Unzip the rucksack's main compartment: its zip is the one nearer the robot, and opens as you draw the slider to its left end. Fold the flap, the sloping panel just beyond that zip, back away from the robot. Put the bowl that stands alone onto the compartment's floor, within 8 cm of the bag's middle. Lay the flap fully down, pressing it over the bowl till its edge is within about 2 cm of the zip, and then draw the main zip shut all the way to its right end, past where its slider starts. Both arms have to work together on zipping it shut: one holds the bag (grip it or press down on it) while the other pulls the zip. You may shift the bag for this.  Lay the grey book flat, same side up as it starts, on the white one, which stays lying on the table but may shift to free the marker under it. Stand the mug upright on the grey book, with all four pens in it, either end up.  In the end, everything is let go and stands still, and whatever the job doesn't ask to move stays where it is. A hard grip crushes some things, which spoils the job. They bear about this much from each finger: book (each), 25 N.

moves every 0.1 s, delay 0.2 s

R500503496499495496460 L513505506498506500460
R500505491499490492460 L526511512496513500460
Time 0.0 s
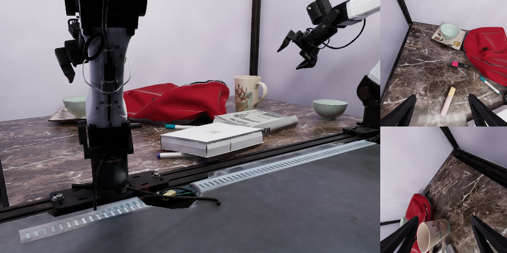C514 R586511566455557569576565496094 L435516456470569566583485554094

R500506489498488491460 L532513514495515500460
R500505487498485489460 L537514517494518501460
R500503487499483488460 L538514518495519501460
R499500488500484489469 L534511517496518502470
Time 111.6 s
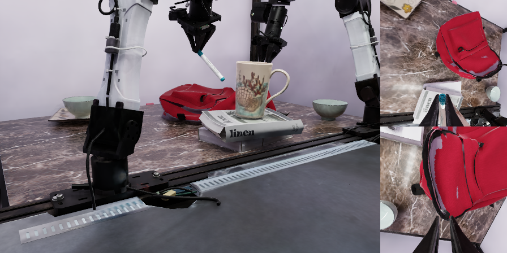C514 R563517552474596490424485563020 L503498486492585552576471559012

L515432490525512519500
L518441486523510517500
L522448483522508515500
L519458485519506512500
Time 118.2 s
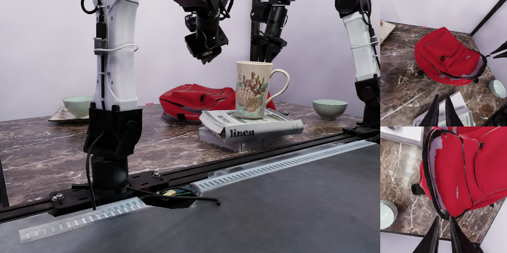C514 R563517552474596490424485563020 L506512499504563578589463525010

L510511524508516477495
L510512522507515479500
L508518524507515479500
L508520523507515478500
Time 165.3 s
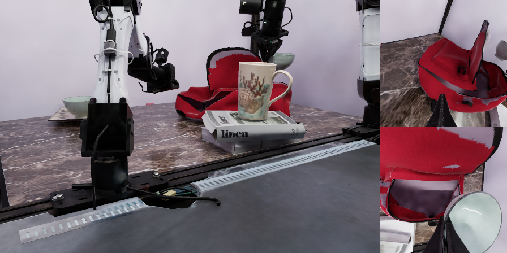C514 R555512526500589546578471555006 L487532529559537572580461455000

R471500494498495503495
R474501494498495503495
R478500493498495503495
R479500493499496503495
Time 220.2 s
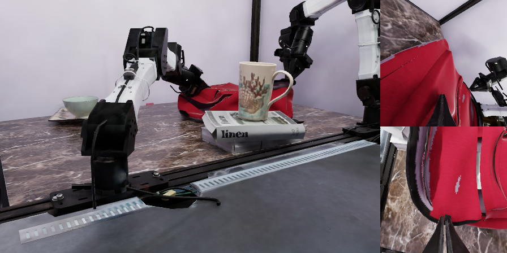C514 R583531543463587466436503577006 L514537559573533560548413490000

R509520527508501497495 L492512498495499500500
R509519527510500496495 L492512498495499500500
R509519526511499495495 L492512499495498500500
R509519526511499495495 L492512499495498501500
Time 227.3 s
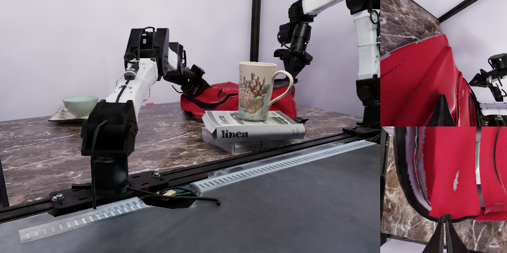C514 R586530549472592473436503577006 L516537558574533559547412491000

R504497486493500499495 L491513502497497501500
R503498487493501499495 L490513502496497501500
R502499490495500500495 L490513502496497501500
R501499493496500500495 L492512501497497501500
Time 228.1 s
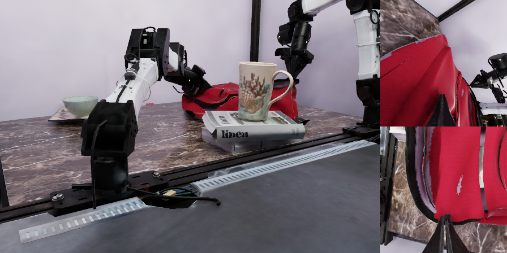C514 R586529545474592469436508576006 L517537558574533558547412490000

R500501498 L490512501496497502500
R500501498 L490512502496497502500
L490512502496497502500
L490512502496497502500
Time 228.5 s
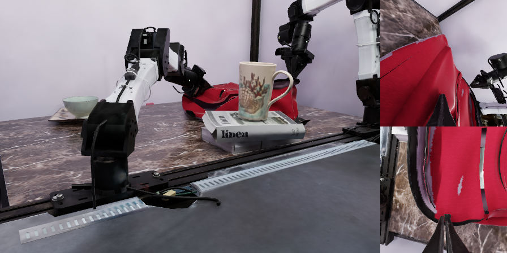C514 R586529545474591468436509576006 L517537557574533558547412490000

L490512502497497502500
L490512502497497502500
L490512502497497502500
R500501501500500500514 L490512502497497502500
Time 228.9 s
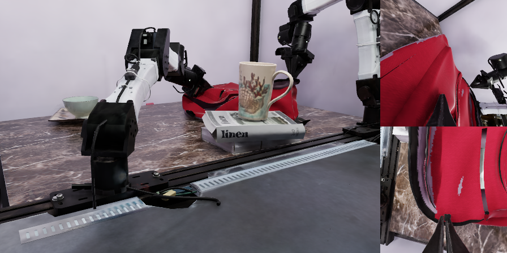C514 R587529545474591468435509576006 L517537557574533558547412491000

R500501502501500500512 L490512502497497502500
R500501502501500500510 L490512502497497502500
R496503508504499502500 L490512502497497502500
R495502511506497502500 L490512502497497502500
R495501512506494501500 L490512502497497502500
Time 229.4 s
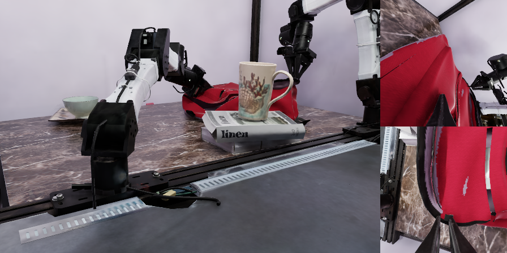C514 R588528542476590464436514576017 L517537557574533558547412491000

R495499512507492500500 L490512502497497502500
R495498513507490500500 L490512502497497502500
R495499512507491501500 L490511502497497502500
R494501511507492502500 L490512502497497502500
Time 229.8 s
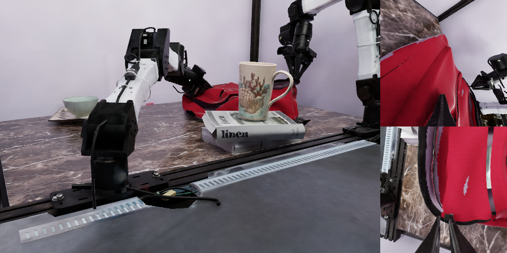C514 R589527543478591464435515575017 L517537557574533558547412491000

R493503510506493502500 L490512502497497502500
R492503511506494502500 L490512502497497502500
R491503511506494503500 L490512502497497502500
R491502510506495503500 L490512502497497502500
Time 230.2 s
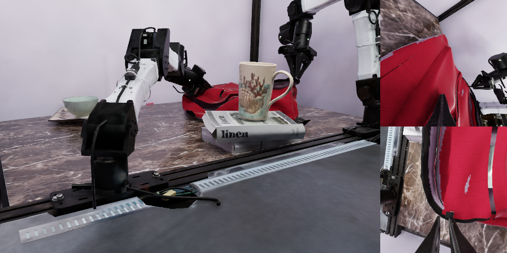C514 R590527543480591463433515573017 L517537557574533558547412491000

R492502508506497503500 L490512502497497502500
R494501508505498502500 L490512502497497502500
R496501506504500502500 L490512502497497502500
R498500504 L490512502497497502500
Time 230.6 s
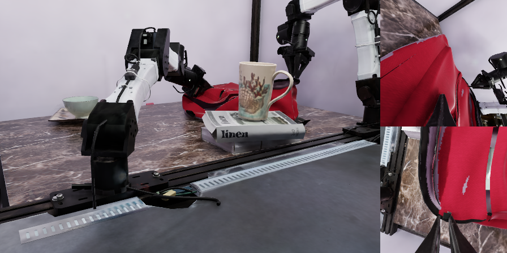C514 R588527545481592466430512570017 L517537557574533558547412491000

L490512502497497502500
L490512502497497502500
L490512502497497502500
R501499498 L490512502497497502500
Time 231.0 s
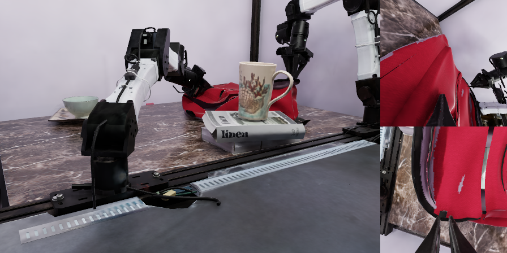C514 R587528546480592468430509570017 L517537557574533558547412491000

R501499498 L490512502497497502500
R501499498 L490511502497497502500
R501499498 L490512502497497502500
R501499498 L490512502497497502500
R501499498 L490512502497497502500
R501499498 L490512502497497502500
R500499498501500497500 L490512502497497502500
R500499497503500495500 L490511502497497502500
R500498497505500493500 L490512502497497502500
R499498497507501492500 L490512502497497502500
R500499499508502491500 L490511502497497502500
R501500500508502491500 L490512502497497502500
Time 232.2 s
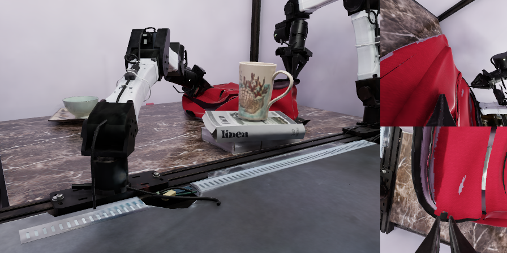C514 R586527545483594470429509570017 L517537557574533558547412491000

R501502501508502491500 L490512502497497502500
R501502501508502490500 L490512502497497502500
R501502502506502493500 L490512502497497502500
R502502503504502495500 L490512502497497502500
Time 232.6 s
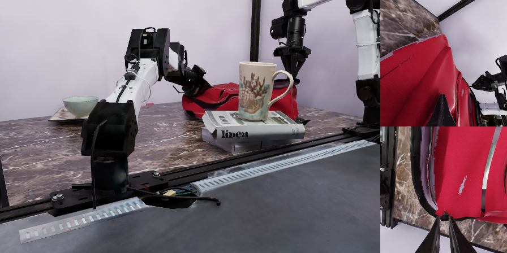C514 R586526544490597477430510571017 L517537557574533558547412491000

R502502504503502497500 L490512502497497502500
R502502504503502498500 L490512502497497502500
R501502503502502498500 L490512502497497502500
R501501503 L490512502497497502500
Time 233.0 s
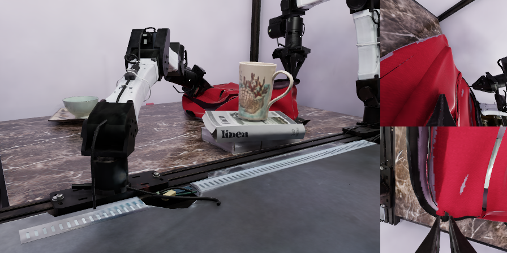C514 R586526544493598479431511571017 L517537557574533558547412491000

R501501502 L490512502497497502500
L490512502497497502500
L490512502497497502500
L490512502497497502500
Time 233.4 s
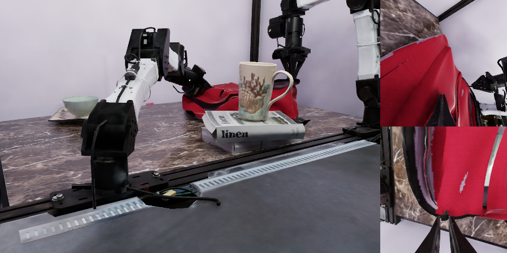C514 R586527545494598481432511572017 L517537557574533558547412491000

L490511502497497502500
L490512502497497502500
L490512502497497502500
L490512502497497502500
L490512502497497502500
R499501498 L490512502497497502500
R498501497 L490512502497497502500
R498501497 L490511502497497502500
R498500499 L490511502497497502500
L490512502497497502500
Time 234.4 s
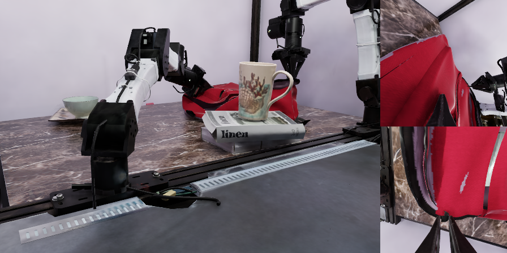C514 R586527544495598480432511572017 L517537557574533558547412491000

L490512502497497502500
R500498501501500501495 L490512502497497502500
R500499500500500501495 L490511502497497502500
R500499500500500501492 L490512502497497502500
R500499500500500501494 L490512502497497502500
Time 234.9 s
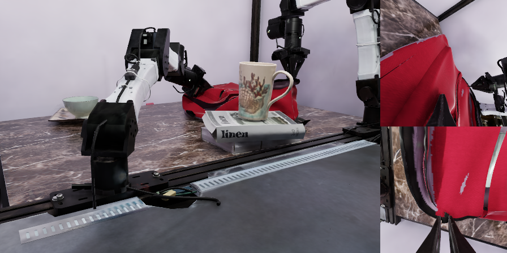C514 R586527544495598481432511572013 L517537557574533558547412491000

R500499500500500501495 L490512502497497502500
R500500500500500501495 L490512502497497502500
R500500500500500500495 L490512502497497502500
R500500500500500500495 L490512502497497502500
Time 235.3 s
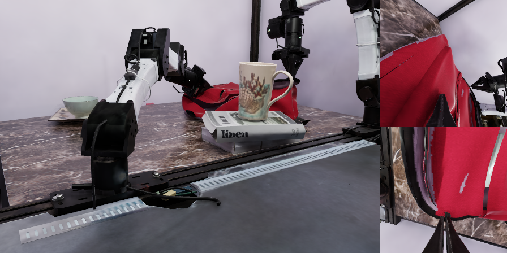C514 R586527544495598481432510572006 L517537557574533558547412491000

R500500500500500500505 L490512502497497502500
L490511502497497502500
L490512502497497502500
L490511502497497502500
L490512502497497502500
L490512502497497502500
L490512502497497502500
L490512502497497502500
L490512502497497502500
L490512502497497502500
L490512502497497502500
L490512502497497502500
L490512502497497502500
R501501504500498500506 L492512502497497502500
R502503508500496501500 L493513501497497501500
R503505511500494501500 L493513501497497502500
R503507514500492501500 L493513501497497502500
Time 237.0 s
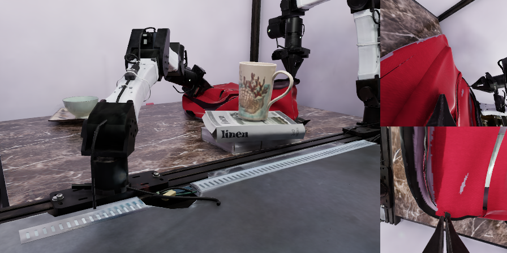C514 R586527544495598481431510571006 L517537557574533558547412491000

R504508517501492500500 L493512502497497502500
R504510520501492499500 L492513502497497502500
R503509519501494499500 L492513502497497502500
R503509519502494499500 L492513502497497502500
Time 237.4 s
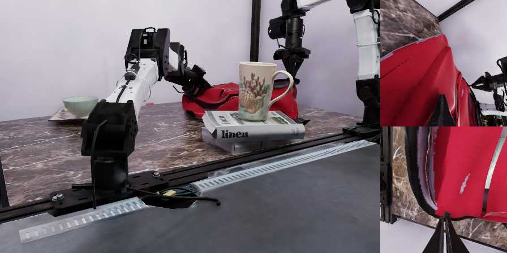C514 R587528546494598480427509567006 L517537557574533558547412491000

R503509519502494499500 L493513502497497502500
R503509519502494499500 L493513502497497502500
R503510521502494498500 L493512502497497502500
R503510522503495498500 L492513502497497502500
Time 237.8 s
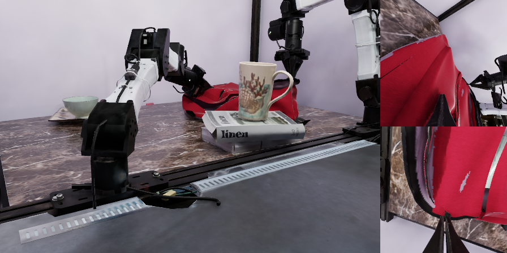C514 R587529548494598479424509564005 L517537557574533558547412491000

R503510522503495498500 L492513502497497502500
R503510520503496498500 L492513502497497502500
R503510519503497498500 L492513502497497502500
R503509519504498498500 L492513502497497502500
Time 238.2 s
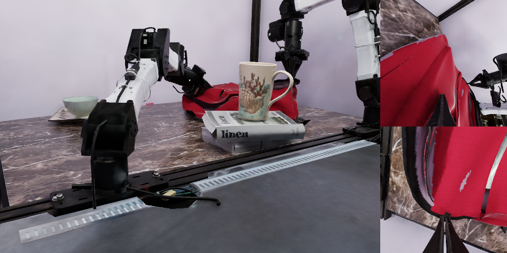C514 R587529548494597477422510562005 L517537557574533558547412491000

R503509519504498498500 L492513502497497502500
R503509519504498498500 L493513502497497502500
R503509519504498498500 L493513502497497502500
R503509518504499498500 L493513502497497502500
